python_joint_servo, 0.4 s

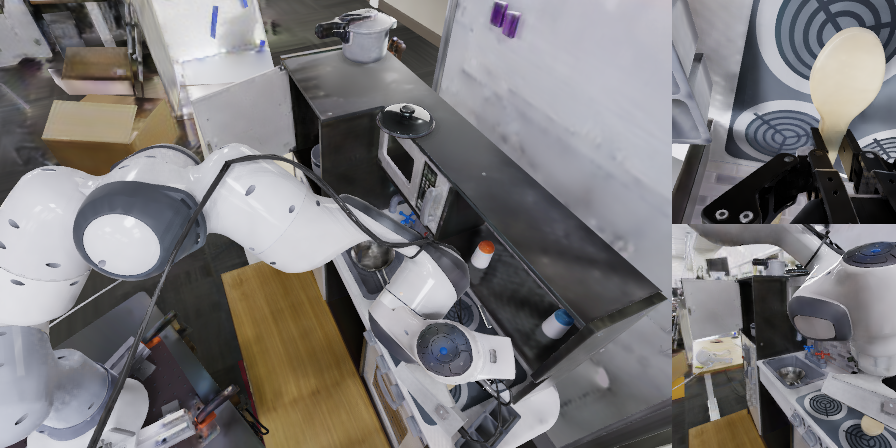R joints -11 44 -32 -100 72 146 -83, 585 -454 52, 48 -6 -88, 12 99 0, 18. Camera 189 -473 816, 46 47 -75, 71 -70 0
arm.servo_j([-0.199, 0.764, -0.563, -1.744, 1.248, 2.545, -1.455])
arm.gripper.move(0.018)

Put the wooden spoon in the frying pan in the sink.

arm.servo_j([0.025, 0.492, -0.563, -2.114, 1.241, 2.695, -1.483])
arm.gripper.move(0.000)
